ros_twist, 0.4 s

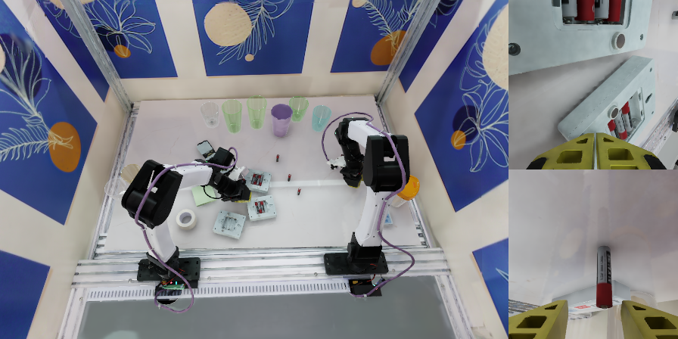R 282 -372 51, -37 -37 -86, 74 -67 -3, 34. L 233 43 39, -14 -66 -74, -17 -72 68, 0. Camera -203 24 971, 52 -1 -86, -3 -100 -1

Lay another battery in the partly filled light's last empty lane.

right_twist: {linear: {x: -0.001, y: -0.001, z: 0.000}, angular: {x: -0.01, y: 0.01, z: -0.01}}
right_gripper: {position: 0.034}
left_twist: {linear: {x: 0.000, y: 0.000, z: -0.001}, angular: {x: 0.00, y: 0.00, z: 0.00}}
left_gripper: {position: 0.000}
